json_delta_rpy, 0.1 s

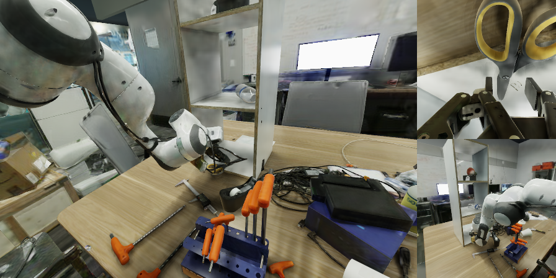R 785 61 45, 55 -21 -81, 38 92 1, 40. Camera 204 -277 479, 73 53 -42, 55 -83 -8

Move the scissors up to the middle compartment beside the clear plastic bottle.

{"arm": {"grip": 0.48}}
